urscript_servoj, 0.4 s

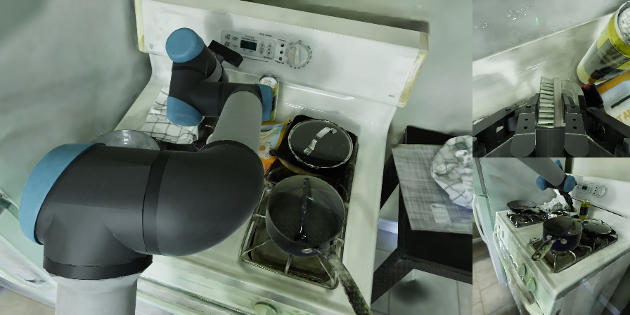R joints -168 -39 66 -142 -106 31, 839 242 85, 45 -19 -87, -39 -92 0, 25. Camera 147 -2 778, 57 19 -80, 31 -95 0
servoj([-2.9343, -0.6782, 1.1450, -2.4708, -1.8562, 0.5433])
rq_move(179)

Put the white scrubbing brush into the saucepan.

servoj([-2.9287, -0.7106, 1.1716, -2.4707, -1.8592, 0.5486])
rq_move(255)
